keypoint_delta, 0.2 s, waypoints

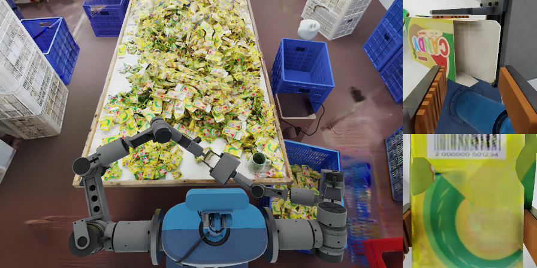R 34 1035 524, -77 5 63, -57 39 -72, 55. L 0 956 504, 58 82 -1, 59 -43 -68, 31. Camera 1238, 0 84 54, 100 0 0

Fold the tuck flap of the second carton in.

R500500500498502497503498503 L518494485477520528488501510
